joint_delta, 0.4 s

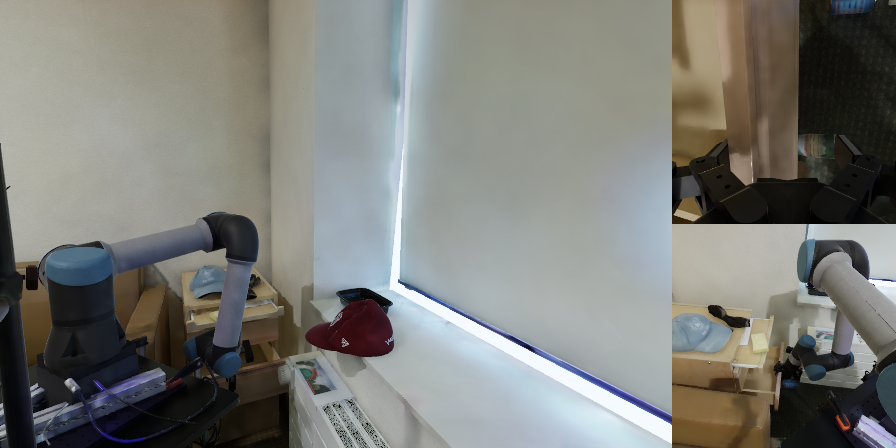R joints -196 -8 112 -200 -74 22, 496 69 -250, 19 24 -95, -58 -76 -30, 85. Camera -388 -829 530, 88 45 -13, 45 -89 2

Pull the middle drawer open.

R477461549544384469501
